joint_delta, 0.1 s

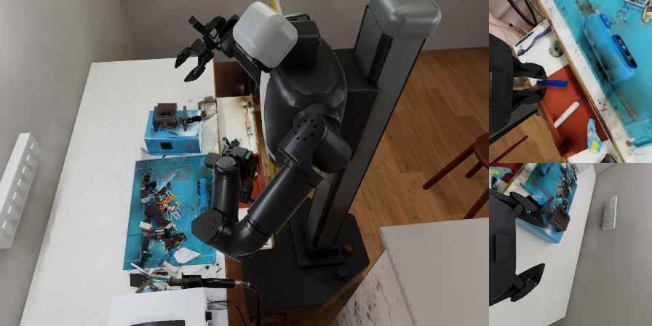R joints 4 -7 -47 -130 31 47 93, 374 -442 205, 76 32 -57, 39 -92 0, 92. L joints -56 31 -103 -118 136 22 78, 144 23 -8, -11 -1 -99, -47 -88 6, 17. Camera 221 716 1107, -6 -61 -79, -100 9 0

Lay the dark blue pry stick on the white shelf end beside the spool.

L520570495447492418482483
